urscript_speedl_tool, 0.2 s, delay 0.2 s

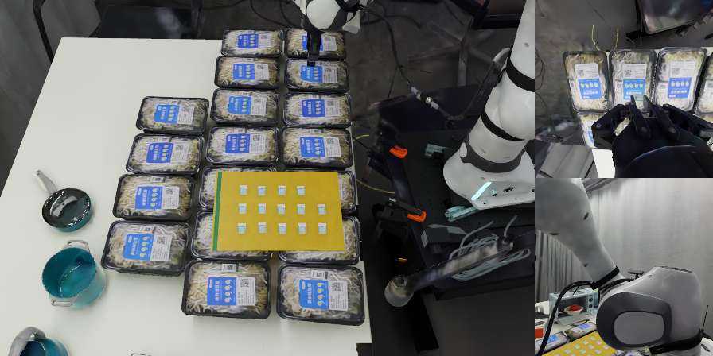R 121 901 974, -1 100 3, -6 3 -100, 24. Camera 1036, 0 84 55, 100 0 0

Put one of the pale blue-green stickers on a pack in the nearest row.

speedl(in_tool([-0.012, -0.148, 0.044, 0.00, -0.01, 0.01]), a=5)
rq_move(255)
